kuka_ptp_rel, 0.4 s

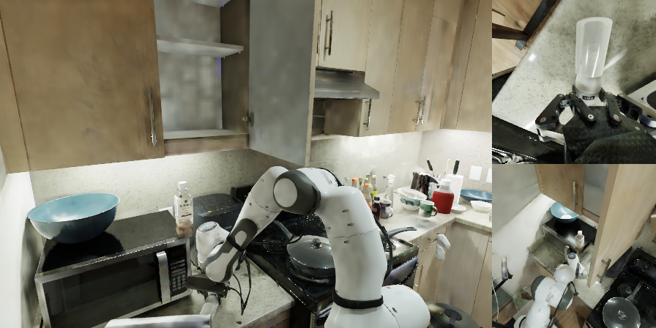R joints -4 26 19 -122 -29 149 81, 569 144 25, 10 -9 -99, 67 74 0, 53. Camera -261 488 780, 84 -50 -22, -51 -86 0

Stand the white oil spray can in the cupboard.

PTP_REL {A1 -1.40, A2 -5.85, A3 3.05, A4 -2.02, A5 3.94, A6 -3.44, A7 -1.92}
GRIP(14.0)
